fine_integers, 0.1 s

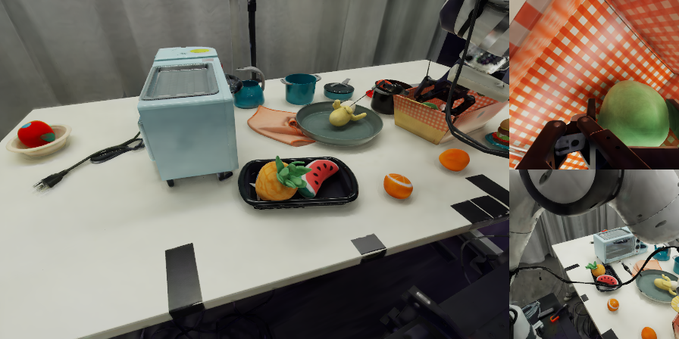R 572 -351 35, 33 13 -93, 69 65 33, 68. Camera 147 387 388, 73 -30 -62, -41 -91 -3
57202,-35142,3535,11649,26121,3695,6796

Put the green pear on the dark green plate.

57364,-35241,3834,11487,26146,3559,2648
